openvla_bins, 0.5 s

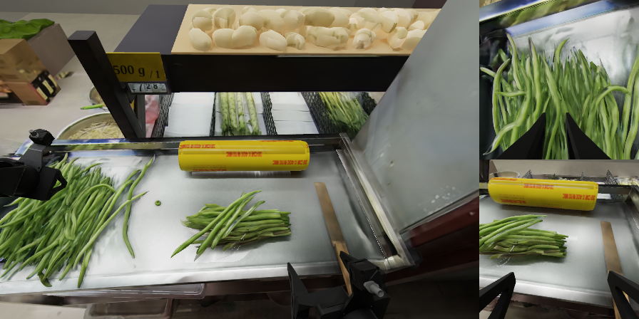R 138 185 362, -19 -39 90, 98 -14 14, 99. L -440 58 497, -12 19 97, 97 21 8, 21. Camera 523, 3 -61 -79

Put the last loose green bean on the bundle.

128 128 128 128 128 128 255 130 128 128 128 128 128 56
